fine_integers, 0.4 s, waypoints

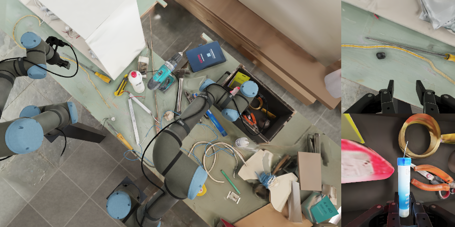R 771 -443 58, -1 -18 -98, -2 -98 18, 20. L 291 445 115, 5 -2 -100, 40 -92 4, 45. Camera 324 -338 1374, 13 12 -98, 68 -74 0
77139,-44285,5796,29605,-374,-79,2008,29058,44517,11457,30406,6337,759,4461

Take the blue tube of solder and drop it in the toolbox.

77095,-44272,3678,29601,-358,-84,3245,29804,50845,7279,30879,5855,-11,4440
